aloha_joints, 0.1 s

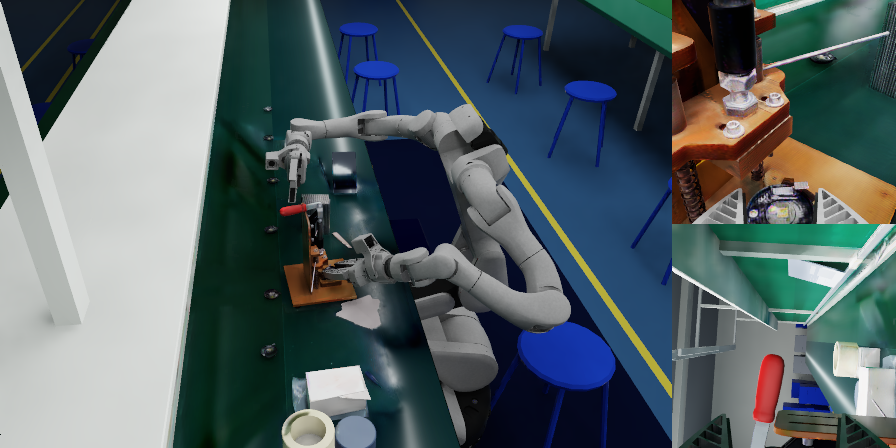R joints -26 -64 -42 -88 160 -69 2, 483 -28 257, 9 99 4, 7 3 -100, 62. L joints 112 46 -40 -157 -53 52 -25, 379 115 65, 58 -65 -50, -75 -67 0, 40. Camera 513 1510 1184, -8 -82 -56, -99 10 0
[1.955, 0.803, -0.692, -2.739, -0.933, 0.912, -0.428, 0.34, -0.456, -1.115, -0.736, -1.530, 2.800, -1.207, 0.029, 0.52]

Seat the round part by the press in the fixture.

[1.950, 0.811, -0.665, -2.730, -0.919, 0.900, -0.419, 0.29, -0.456, -1.115, -0.736, -1.530, 2.800, -1.207, 0.029, 0.52]
